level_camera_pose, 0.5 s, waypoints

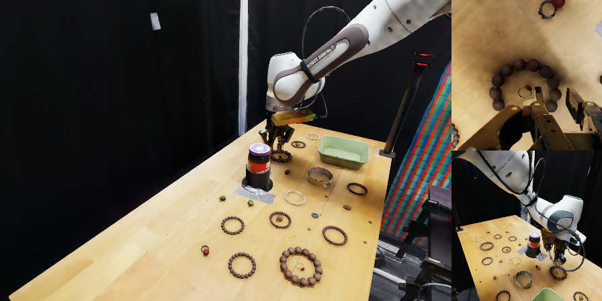R 186 442 770, 2 100 -2, -96 1 -29, 32. Camera 484, 0 50 87, 100 1 0
R547611443502600498404501471032

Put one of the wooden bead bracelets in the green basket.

R545617444500600500404500471032
